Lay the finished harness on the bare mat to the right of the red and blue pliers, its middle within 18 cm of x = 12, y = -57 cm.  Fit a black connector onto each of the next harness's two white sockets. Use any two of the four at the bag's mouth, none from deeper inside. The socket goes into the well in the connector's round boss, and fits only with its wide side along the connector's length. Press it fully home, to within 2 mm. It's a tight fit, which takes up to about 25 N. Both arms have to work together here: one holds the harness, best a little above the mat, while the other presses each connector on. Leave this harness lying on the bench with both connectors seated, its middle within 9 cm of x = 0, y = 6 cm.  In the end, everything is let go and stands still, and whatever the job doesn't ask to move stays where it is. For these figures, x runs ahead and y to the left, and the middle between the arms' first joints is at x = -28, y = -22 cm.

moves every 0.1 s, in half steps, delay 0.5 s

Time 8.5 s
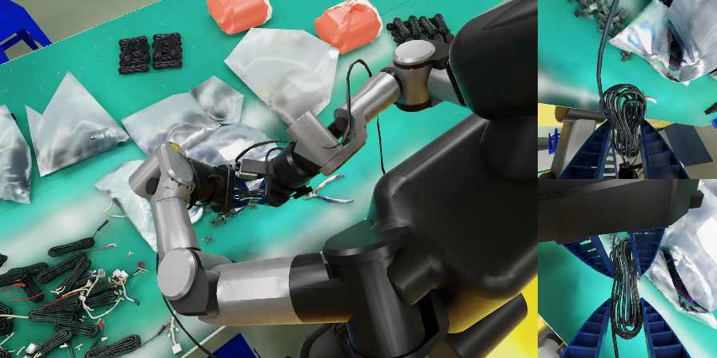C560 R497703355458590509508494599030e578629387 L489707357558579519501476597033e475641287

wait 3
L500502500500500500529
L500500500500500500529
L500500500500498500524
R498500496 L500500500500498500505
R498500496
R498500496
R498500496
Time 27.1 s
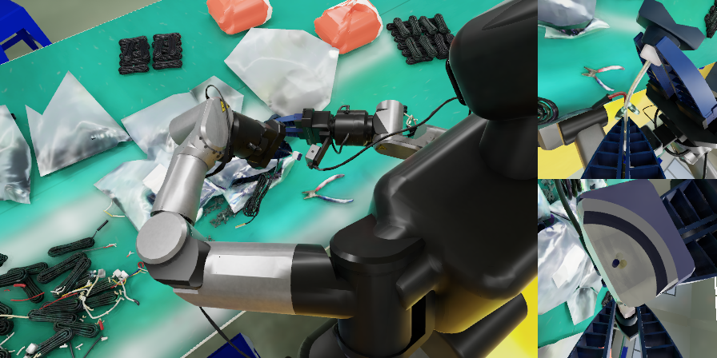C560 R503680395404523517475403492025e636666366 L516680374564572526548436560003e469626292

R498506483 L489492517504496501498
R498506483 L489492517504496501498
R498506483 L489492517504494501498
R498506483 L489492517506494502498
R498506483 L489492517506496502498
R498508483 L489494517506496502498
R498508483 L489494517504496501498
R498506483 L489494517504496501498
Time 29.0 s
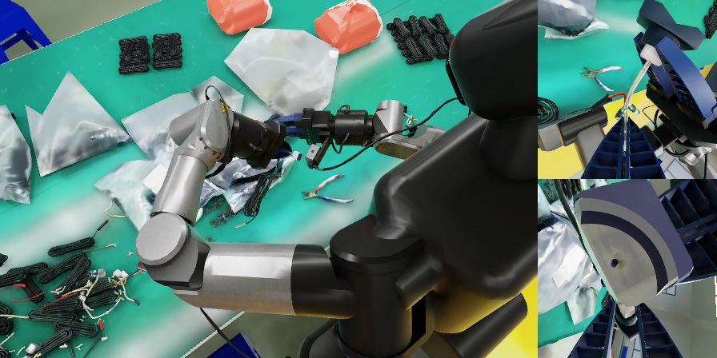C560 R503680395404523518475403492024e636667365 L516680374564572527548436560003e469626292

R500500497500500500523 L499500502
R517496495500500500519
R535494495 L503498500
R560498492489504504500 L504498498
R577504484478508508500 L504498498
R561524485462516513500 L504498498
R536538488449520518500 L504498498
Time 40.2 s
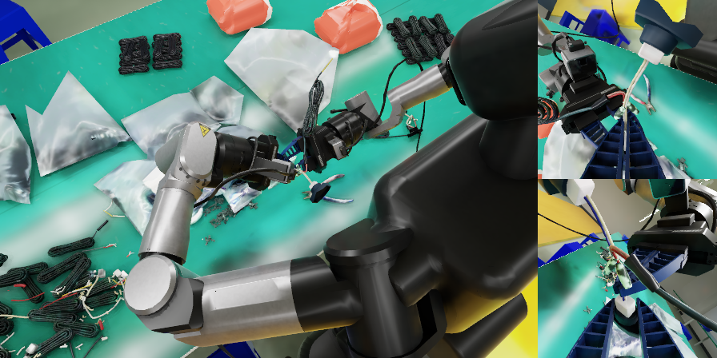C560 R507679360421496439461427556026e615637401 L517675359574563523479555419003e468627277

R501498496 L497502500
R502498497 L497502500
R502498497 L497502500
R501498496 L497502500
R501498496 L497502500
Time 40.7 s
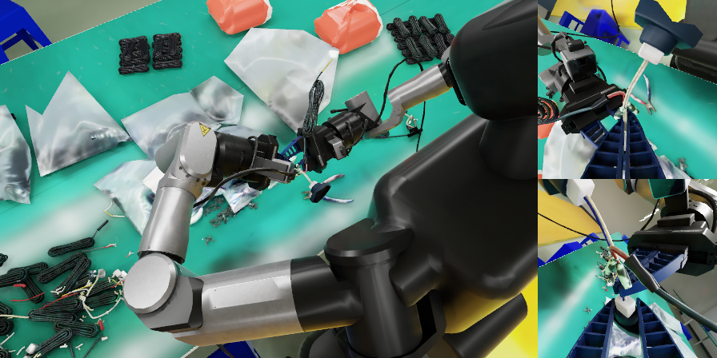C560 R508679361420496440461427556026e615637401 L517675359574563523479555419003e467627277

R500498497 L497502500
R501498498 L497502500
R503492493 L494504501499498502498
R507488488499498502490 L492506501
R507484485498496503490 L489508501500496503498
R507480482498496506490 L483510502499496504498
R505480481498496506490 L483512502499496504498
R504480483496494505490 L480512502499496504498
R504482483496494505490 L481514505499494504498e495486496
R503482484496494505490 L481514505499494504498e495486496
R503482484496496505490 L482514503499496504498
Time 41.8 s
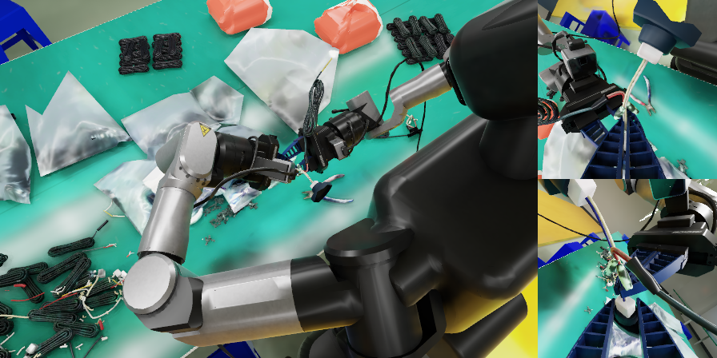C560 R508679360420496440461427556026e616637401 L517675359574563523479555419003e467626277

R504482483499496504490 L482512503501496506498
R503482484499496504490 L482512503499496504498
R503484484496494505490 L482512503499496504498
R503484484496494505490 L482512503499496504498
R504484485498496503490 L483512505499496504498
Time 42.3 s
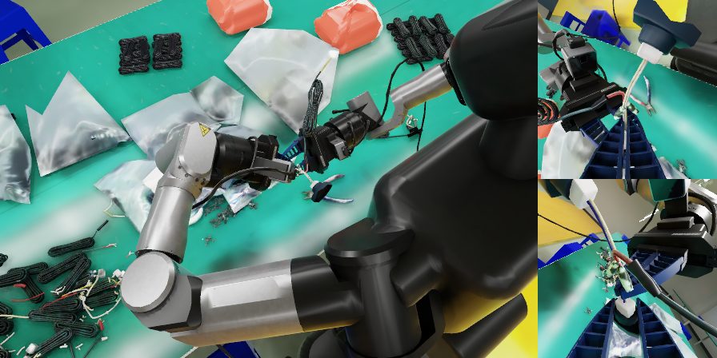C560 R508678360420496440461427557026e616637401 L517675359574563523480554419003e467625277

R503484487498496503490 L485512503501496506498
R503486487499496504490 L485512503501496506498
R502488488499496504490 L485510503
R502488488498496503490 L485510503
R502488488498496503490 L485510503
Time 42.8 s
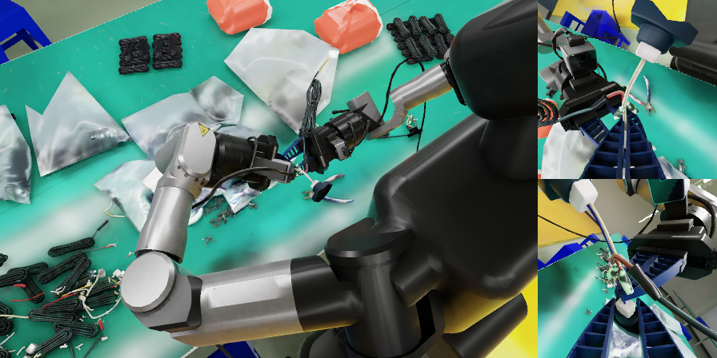C560 R509678359421496440461427557026e616637401 L517675359574563523480554418003e467625277

R502486488 L485510503
R502488488 L486510504
R502488488 L486510504
R502488488 L485510503
R502488488 L485510503
R502488488 L486510504
R502488488 L486510504
R502488488 L485510503
R502488488 L485510503
R502488488 L486510504
R502488488 L486510504
R502488488 L485510503
R499492492 L490506500500498503498
R499496494499498502490 L494504498500498500498
R501498498500500500490 L498502499
R500502503501502498490 L502498501500500500498
R499502504 L502500501
R499504504 L502500501
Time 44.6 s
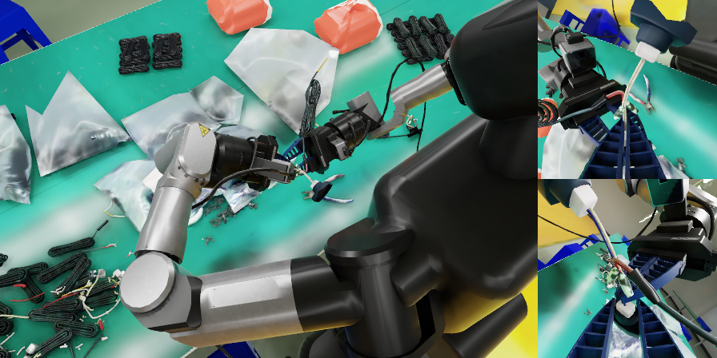C560 R509678359421495439461427557026e616637401 L517675359574563524480554418003e467625277

R499504504
R499504504
R499504504
R499504504
R499504504
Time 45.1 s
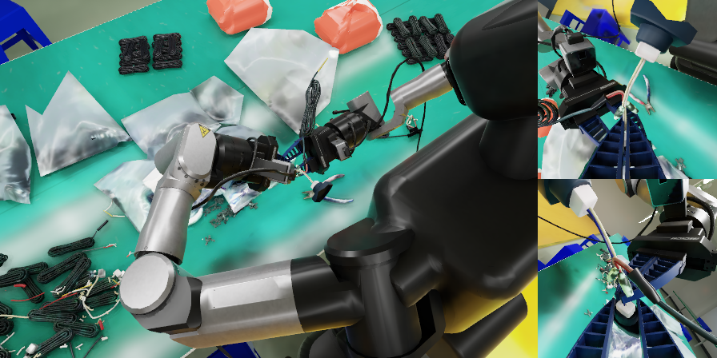C560 R509678359421495439461427557026e616637401 L517675358574563524480554418003e467625276

R500504503
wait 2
R500500500500500500521 L498500499
R498498499500500500521
R511500509500500500517
R523500519
R545506536
R563508546
R580514554
R590516554
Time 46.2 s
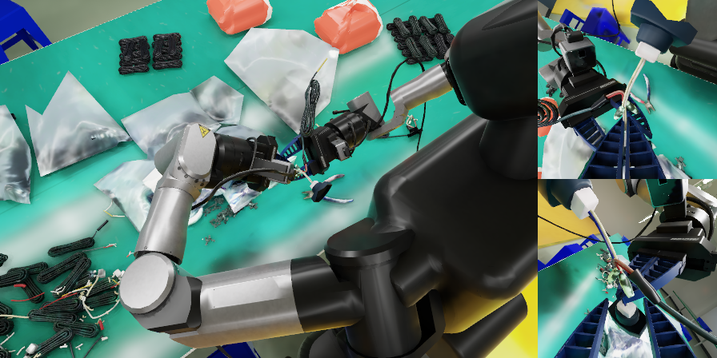C560 R509677359421495439461427557045e618636402 L516675359574563524480554419003e467625276

R594518552 L486510492499504507498e497484500
R595518551 L474518482498506512498e496480499
R586516546 L452532467497510520498
R577516541 L438544456496516527498
R557512531 L426552448495518535498
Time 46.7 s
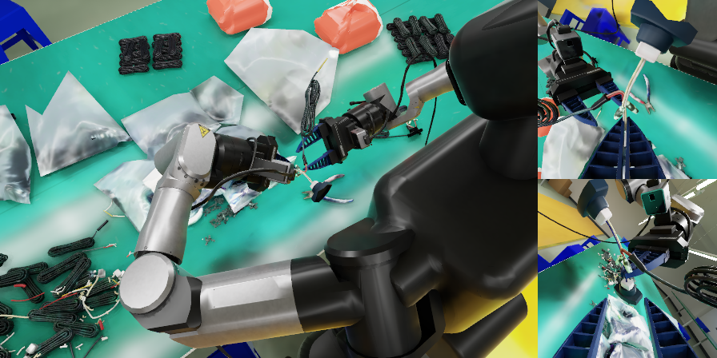C560 R524678369421494439462427557045e625634403 L516675358574563524480554418003e467624276

R541512522 L420556443496518537498
R521506512 L421556439496520537498
R509504505 L422556438494520536498
L422556438494520536498
L420556436494520536498
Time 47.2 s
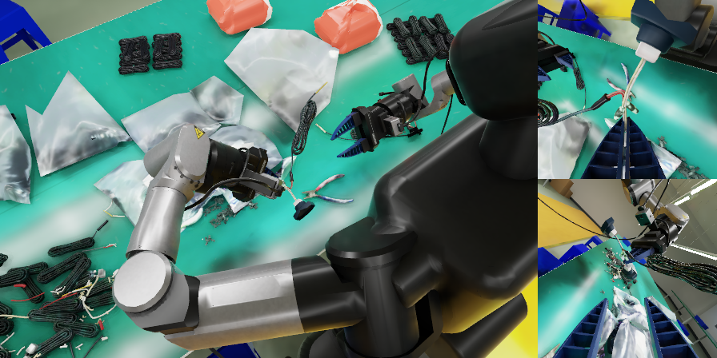C560 R545681379421494439461427557045e636631403 L506683351564575515463548420003e466620275

L421558439494518536498
L423560439495518535498
L428566440495518532498
L431570442495516529498
L443582452495512522498
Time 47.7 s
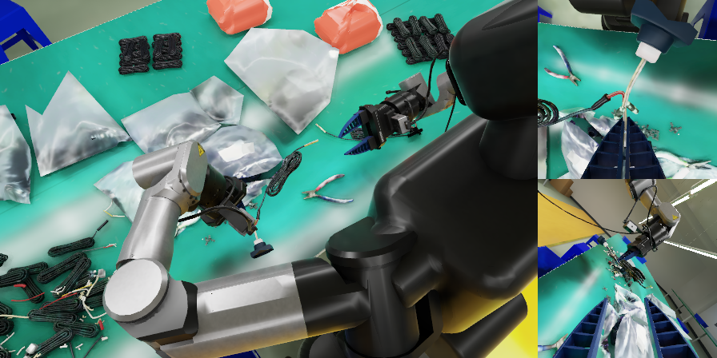C560 R549682381421495439461427557045e637631403 L482699334533594502433525430003e465616269

L453594457496508515498
L469598468498504506498
L479594475
L492566488
L499540492
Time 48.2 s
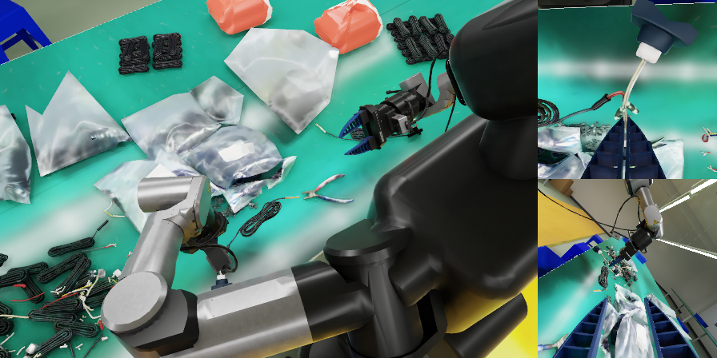C560 R550682381421495439461427557045e637631403 L463716321505600496420501440003e466618265

L500518500
L500506497
hold
hold
L500502497500500500526
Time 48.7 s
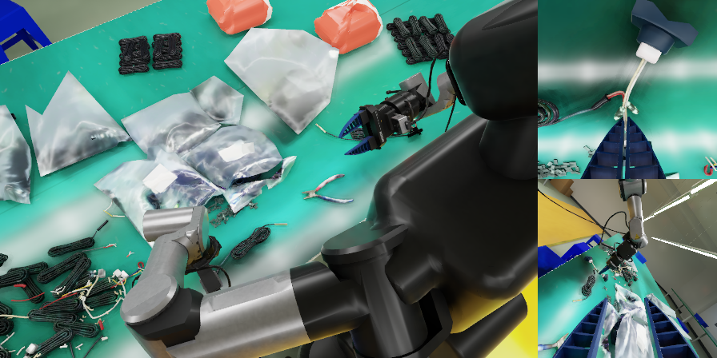C560 R550682381421495439461427557046e637631403 L458734316502600495419499442003e468626266

L500502497500500500526
L498500499500500500518
L500500500
hold
hold
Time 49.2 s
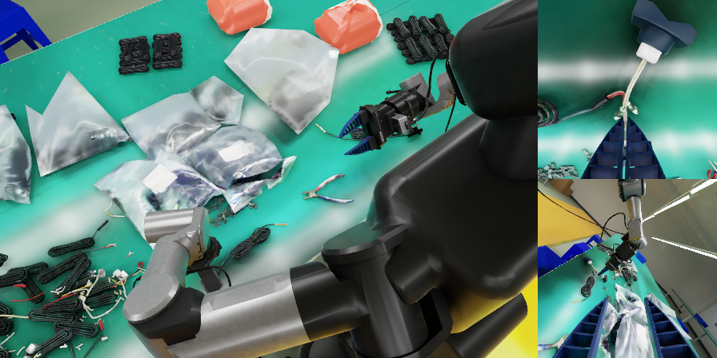C560 R550682381421495439461427557046e637631403 L458736316502600495419499442006e468627267

hold
L500480500
L500460500
L496424499
L495400496
L486392486
L484396475
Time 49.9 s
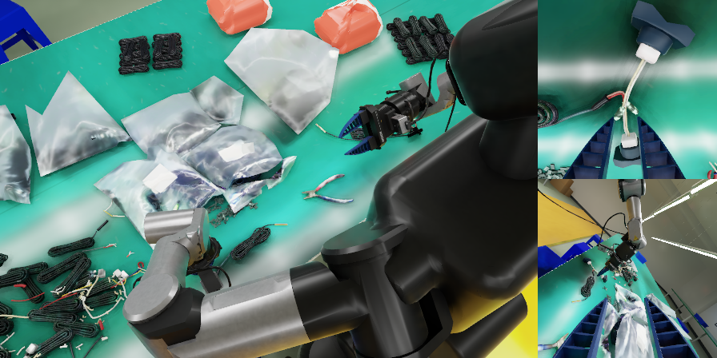C560 R550682381421495439461427557046e637631403 L458735316502600495419499442027e468626266

L486420476
L490444484
L496472492
L497488500
L502498504
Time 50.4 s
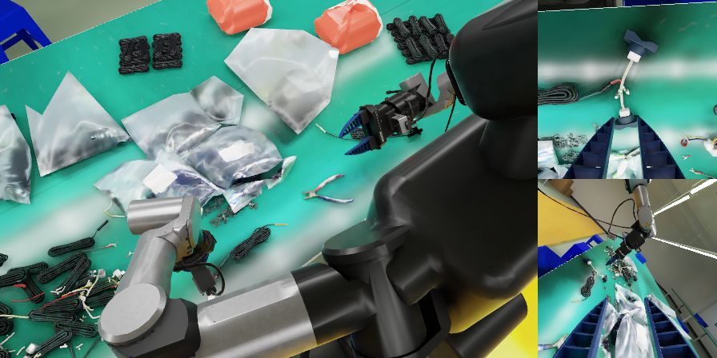C560 R550682381421495439461427557046e637631403 L456712311503600495419499441027e467612260

L502498504
L502498504
L500498503
hold
hold
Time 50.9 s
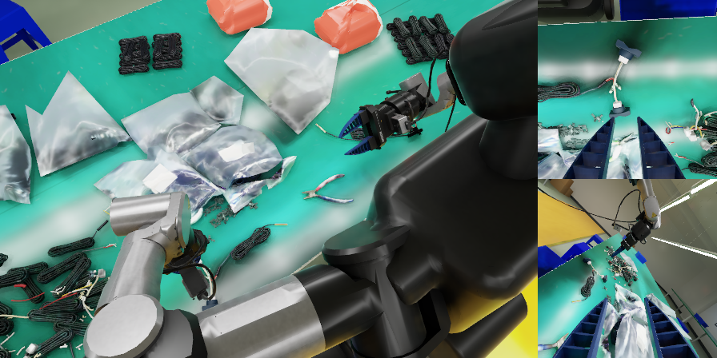C560 R550682381421495439461427557046e637631403 L455705309502600495419499441027e468604255

hold
hold
hold
hold
hold
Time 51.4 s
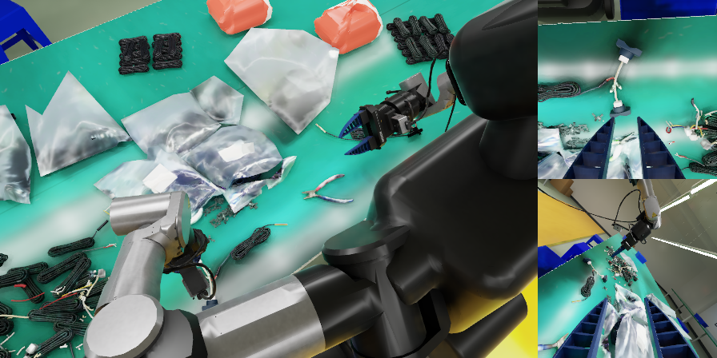C560 R550682381421495439461427557046e637631403 L455705309502600495419499442027e468604255

hold
hold
hold
hold
hold
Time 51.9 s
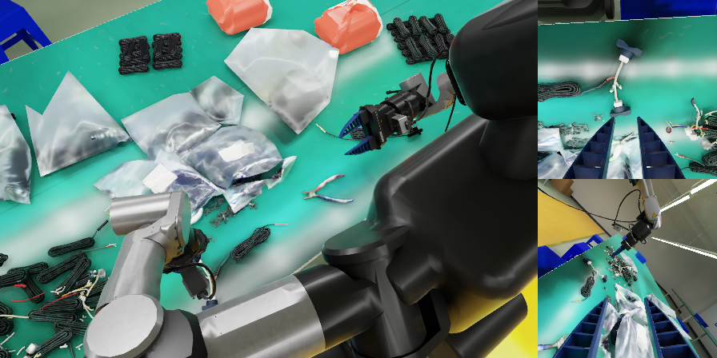C560 R550682381421495439461427557046e637631403 L455705309502600495419499442027e468604255

done
